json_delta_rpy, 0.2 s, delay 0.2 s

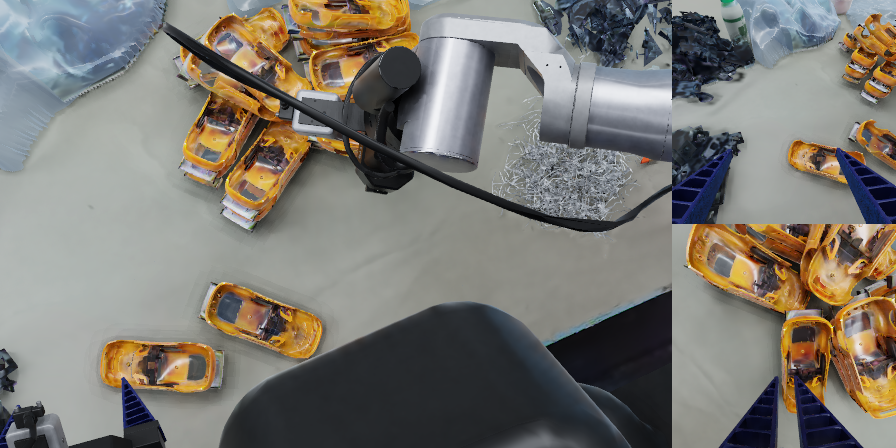R 374 -157 82, 19 21 -96, 85 -52 5, 17. L 241 225 154, 80 -12 -59, -16 -99 -2, 103. Camera 127 -7 1180, 16 -7 -98, -41 -91 0

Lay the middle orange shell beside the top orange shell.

{"right": {"position": {"x": 0.7, "y": 1.0, "z": -7.4}, "rotation": {"roll": 0.1, "pitch": 0.0, "yaw": 0.1}, "grip": 0.15}}
